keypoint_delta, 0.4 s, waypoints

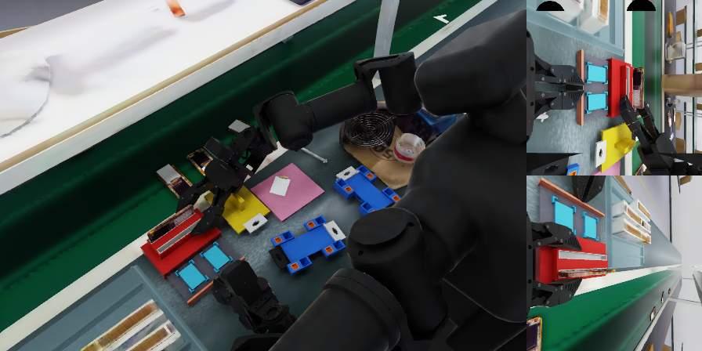R -177 819 535, -61 55 -57, -68 0 73, 54. L -88 836 393, -52 64 57, 74 -1 68, 9. Camera 862, 0 77 64, 100 0 0

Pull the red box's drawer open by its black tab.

R500500500493500507507500493 L502500498493500492507500505
